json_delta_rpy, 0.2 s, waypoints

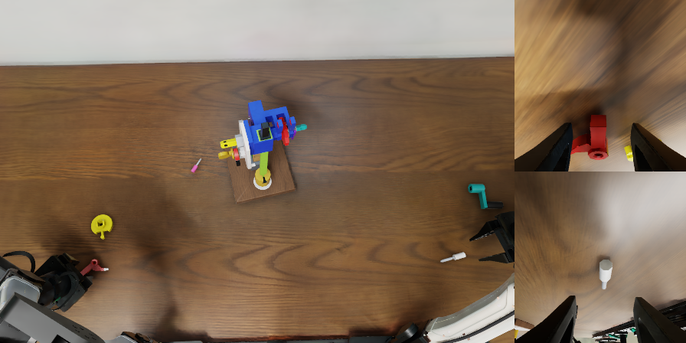R 209 -461 54, -12 48 -87, -97 -24 0, 42. L 185 431 20, 38 -10 -92, 71 66 22, 42. Camera 50 42 932, 38 -1 -93, -3 -100 0

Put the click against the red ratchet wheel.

{"right": {"position": {"x": 0.1, "y": -0.1, "z": 0.2}, "rotation": {"roll": 0.1, "pitch": 0.0, "yaw": -0.1}}, "left": {"position": {"x": -0.5, "y": -2.0, "z": -2.8}, "rotation": {"roll": -0.7, "pitch": 0.2, "yaw": 0.1}, "grip": 0.46}}
